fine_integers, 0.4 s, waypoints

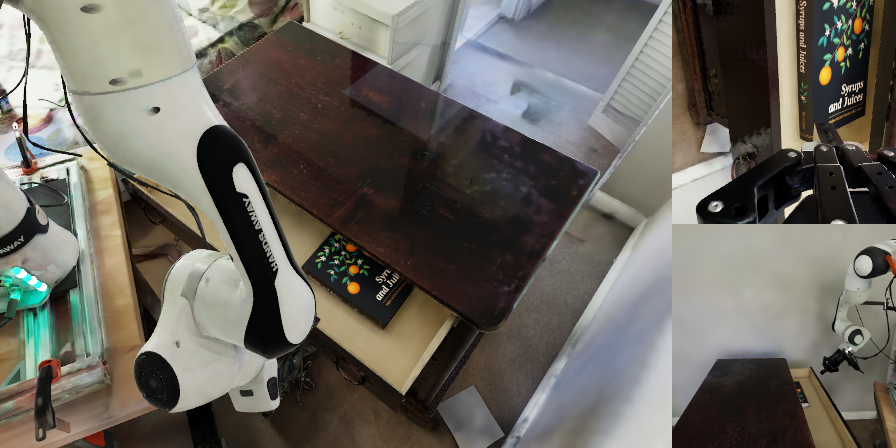R 409 -265 17, 59 31 -74, 66 34 67, 2. Camera 331 -572 771, 21 52 -83, 93 -38 0
40933,-26518,1679,13701,22460,8680,249

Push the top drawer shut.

36739,-28939,-2892,12852,21752,10030,9
